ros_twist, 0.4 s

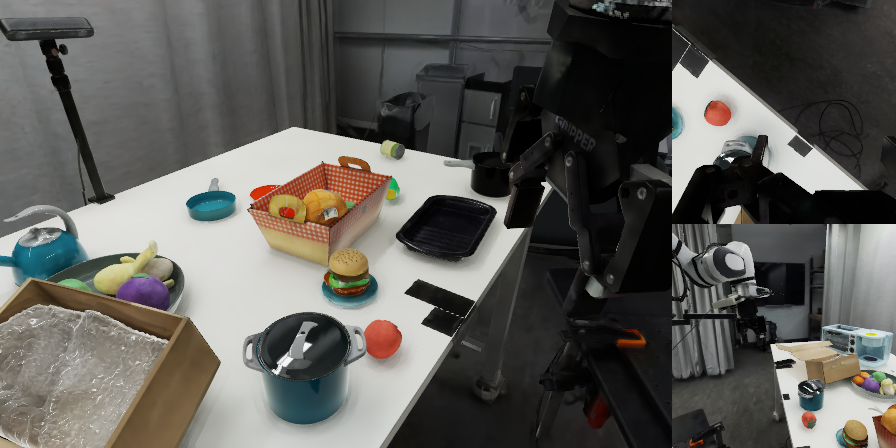R 373 133 285, 3 -12 -99, -20 97 -13, 87. Camera 482 397 459, 12 -87 -48, -99 -13 -2

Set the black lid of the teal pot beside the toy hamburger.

twist: {linear: {x: 0.080, y: -0.041, z: -0.040}, angular: {x: 0.04, y: -0.03, z: -0.73}}
gripper: {position: 0.075}
